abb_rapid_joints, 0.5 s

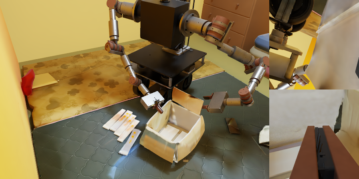R joints -53 115 21 -25 -14 -13 41, 316 284 222, 23 93 -30, 97 -24 0, 0. L joints -33 -59 58 -111 -113 82 -90, 120 482 286, 3 -89 -45, 93 18 -31, 72. Camera 1320 938 1210, -62 -55 -56, -66 75 0
T_ROB_R: MoveAbsJ [-52.7,114.7,21.2,-25.1,-14.3,-12.8,40.7], vmax, fine, tool0;
T_ROB_R: g_MoveTo 0.0;
T_ROB_L: MoveAbsJ [-32.7,-59.4,58.3,-111.3,-112.8,81.8,-90.4], vmax, fine, tool0;
T_ROB_L: g_MoveTo 71.7;

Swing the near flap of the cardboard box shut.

T_ROB_R: MoveAbsJ [-52.3,114.6,19.4,-26.2,-13.6,-10.5,42.3], vmax, fine, tool0;
T_ROB_L: MoveAbsJ [-35.1,-56.1,58.6,-113.1,-111.5,80.1,-94.7], vmax, fine, tool0;
T_ROB_L: g_MoveTo 72.0;
